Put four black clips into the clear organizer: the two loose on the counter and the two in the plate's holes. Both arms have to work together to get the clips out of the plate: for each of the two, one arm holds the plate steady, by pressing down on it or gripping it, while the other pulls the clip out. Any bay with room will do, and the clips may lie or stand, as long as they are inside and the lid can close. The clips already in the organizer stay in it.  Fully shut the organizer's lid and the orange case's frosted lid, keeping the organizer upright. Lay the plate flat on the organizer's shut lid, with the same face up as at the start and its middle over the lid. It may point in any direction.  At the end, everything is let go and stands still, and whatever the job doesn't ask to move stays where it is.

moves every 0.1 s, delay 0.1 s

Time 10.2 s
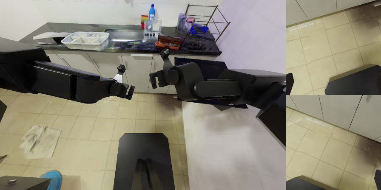C560 R526580324477577559593500536100e605550298 L478595315517586548594500466099e406525299

B520504498
B520504498
B520505498
B520505498
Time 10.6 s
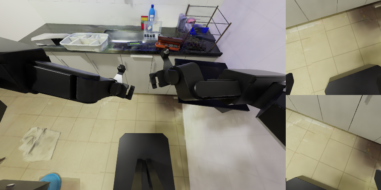C560 R524580323476577559593500537100e604549298 L477594313517586548595500468099e405525296

B520505498
B520504498
B520504498
B520504498
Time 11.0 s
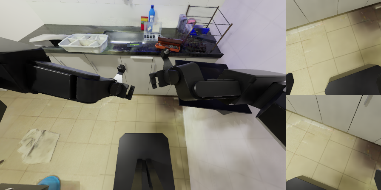C560 R521577324477577559593500536100e601547298 L474592314517586548594500466099e402522299

B520504498
B520505498
B520505498
B520505498
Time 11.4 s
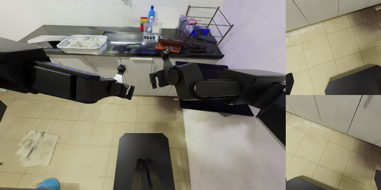C560 R524581323477577559593500536100e604550297 L477595314517586548594500466099e405526298

B520504498
B520504498
B520504498
B520504498
